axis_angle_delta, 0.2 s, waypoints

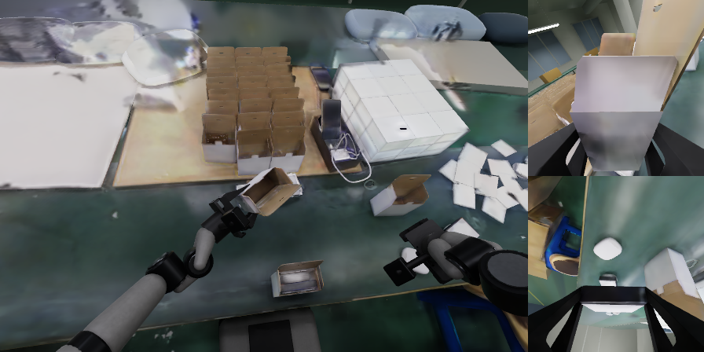R 306 -297 180, 7 -43 -90, 93 35 -9, 70. L 475 92 180, 63 -78 -1, -71 -57 -42, 51. Camera 246 141 694, 48 -14 -87, -11 -99 10

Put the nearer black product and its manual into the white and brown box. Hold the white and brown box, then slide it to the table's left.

right position: -0.5 4.1 5.4; rotation: 0.12 0.08 0.99 29.3; gripper: 6.0
left position: 1.8 -11.4 1.9; rotation: 0.43 -0.79 -0.44 29.0; gripper: 4.8
